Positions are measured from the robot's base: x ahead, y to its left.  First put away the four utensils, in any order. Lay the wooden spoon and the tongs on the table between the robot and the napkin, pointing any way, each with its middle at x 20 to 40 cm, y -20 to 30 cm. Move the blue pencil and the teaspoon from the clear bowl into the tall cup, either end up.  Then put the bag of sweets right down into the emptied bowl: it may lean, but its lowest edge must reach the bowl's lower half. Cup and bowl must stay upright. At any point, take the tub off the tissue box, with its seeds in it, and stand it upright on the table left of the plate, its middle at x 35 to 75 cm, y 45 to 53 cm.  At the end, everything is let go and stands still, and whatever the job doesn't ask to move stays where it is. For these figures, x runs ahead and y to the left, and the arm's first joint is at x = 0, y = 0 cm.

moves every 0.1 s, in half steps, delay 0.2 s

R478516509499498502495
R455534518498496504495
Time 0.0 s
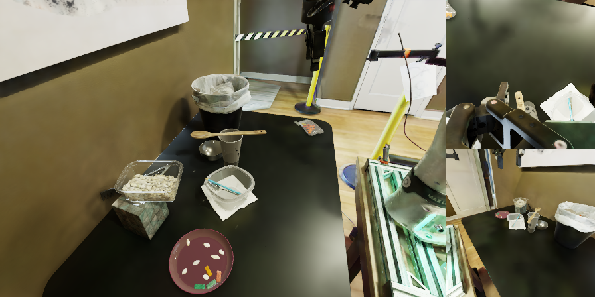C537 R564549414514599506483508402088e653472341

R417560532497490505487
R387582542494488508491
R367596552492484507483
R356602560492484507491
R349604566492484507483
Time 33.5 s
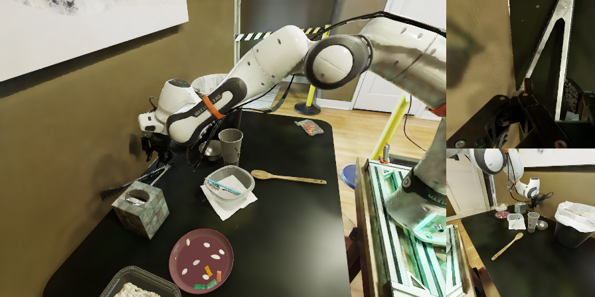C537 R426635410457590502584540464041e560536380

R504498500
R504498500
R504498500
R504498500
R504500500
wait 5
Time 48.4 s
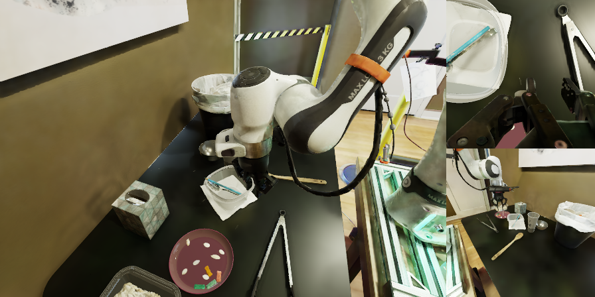C537 R516619360510599510566501425036e600477353

R368546595496580487500
R366550594495580488500
R375550585495572488500
R385548574496566489500
R419540542496544491500
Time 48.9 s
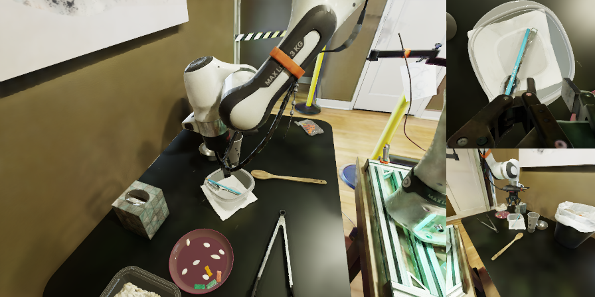C537 R496620380516598506522502403036e585487361

R446534514493526492500
R472528493492514494500
R486522484492508494500
R493518483494506495500
R495518482494504495500
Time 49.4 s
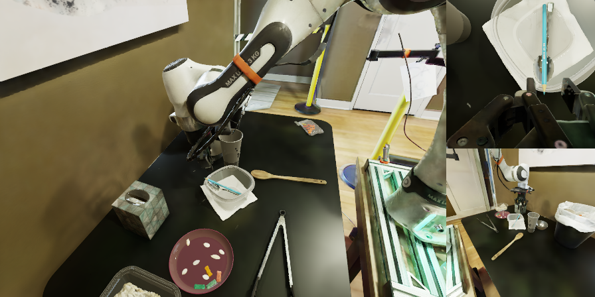C537 R484623390519598503501503400036e574498366

R496516485494504495500
R496514489495502497500
R497508496
hold
hold
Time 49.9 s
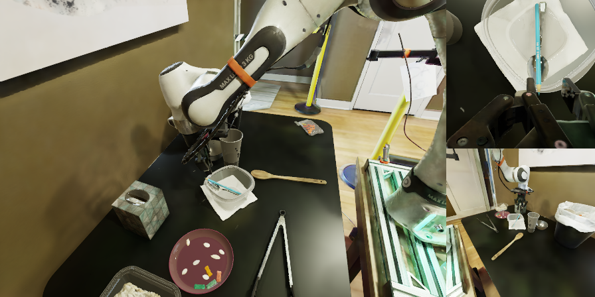C537 R484625388521598500498500400036e572500366

R502496501
R504496502
R504498502
R504498502
R504498500
R504498500
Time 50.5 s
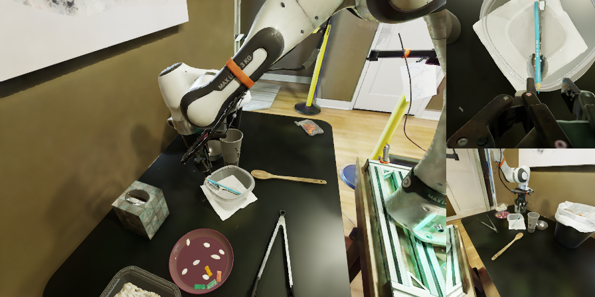C537 R483626388521598499498499400036e572500366

R504498500
R504498500
R504498500
R504498500
R504498500
R504498500
R504498500
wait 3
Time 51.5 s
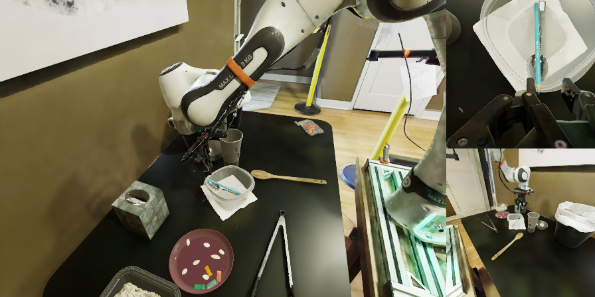C537 R484626388521598499498499400036e572500367

hold
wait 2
R513520502500502500500
R530536502500504500500
R534552504
R534560504501506503500
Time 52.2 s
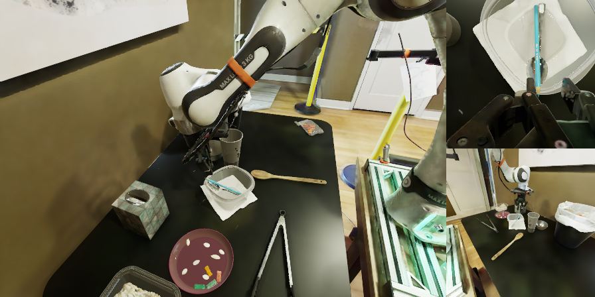C537 R485626388522598499498499400036e573500367

R518558504503506504500
R503554504504504502500
R491550504
R481548506
R479542507504504502500
